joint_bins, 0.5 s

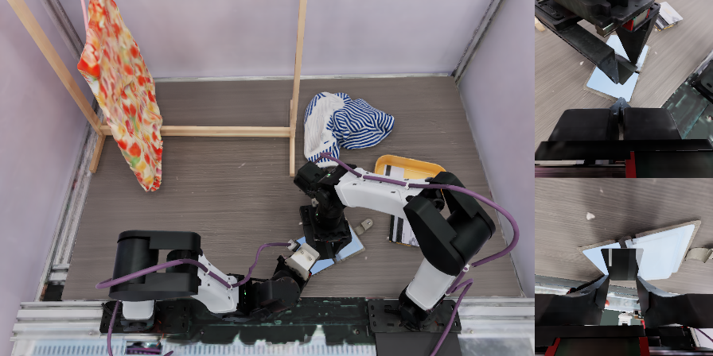R joints 42 97 55 -48 -5 34, 157 -113 31, -7 7 -100, 14 -99 -8, 53. L joints -88 106 30 43 -39 -24, 109 -68 20, 65 -63 -42, -68 -73 5, 0. Camera -172 0 960, 50 2 -87, 0 -100 -3

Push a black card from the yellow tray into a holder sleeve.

128 128 128 127 130 126 199 128 128 129 126 128 128 0
